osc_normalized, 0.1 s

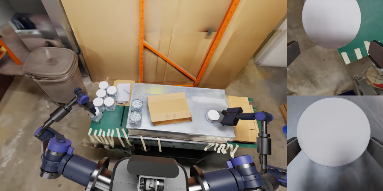R 489 -519 223, 32 50 -81, 85 -53 1, 88. L 468 505 151, 0 0 -100, -47 -88 0, 90. Camera -89 31 1360, 53 3 -85, 9 -100 2

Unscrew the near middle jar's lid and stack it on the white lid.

[0.000, 0.000, -0.008, 0.000, 0.000, 0.000, -0.06, -0.003, 0.004, -0.031, 0.000, 0.000, 0.000, -1.00]
